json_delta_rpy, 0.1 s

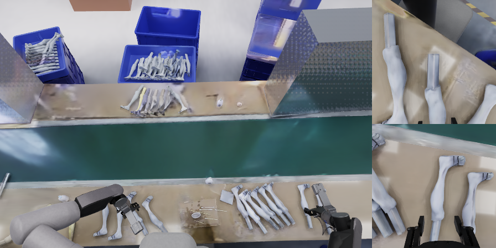R 248 -680 105, 34 -10 -93, 11 -98 15, 51. L 260 237 46, -11 -8 -99, -57 82 0, 50. Camera 78 -29 1309, 49 -2 -87, -3 -100 1

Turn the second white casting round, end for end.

{"left": {"position": {"x": -2.0, "y": -0.5, "z": -5.8}, "rotation": {"roll": -0.1, "pitch": 0.2, "yaw": 0.2}, "grip": 0.72}}
